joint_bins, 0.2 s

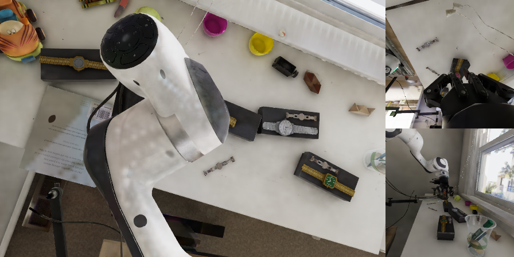R joints 8 6 20 -114 -27 105 130, 505 156 76, 0 -44 -90, 100 -2 1, 33. Camera 388 282 709, 11 -19 -98, 19 -96 21

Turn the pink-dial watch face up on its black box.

127 103 118 100 145 149 89 93
